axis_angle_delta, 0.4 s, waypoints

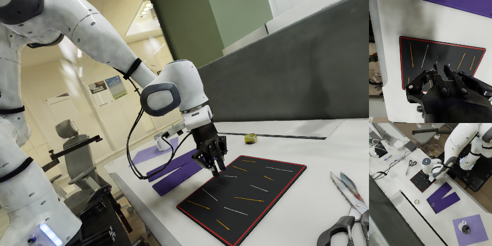R 470 -221 64, 0 0 -100, 99 11 0, 30. Camera 167 -677 353, 48 86 -20, 77 -52 -37

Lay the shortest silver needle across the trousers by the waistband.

position: -0.2 0.3 -5.2; rotation: -0.22 0.17 -0.96 2.0
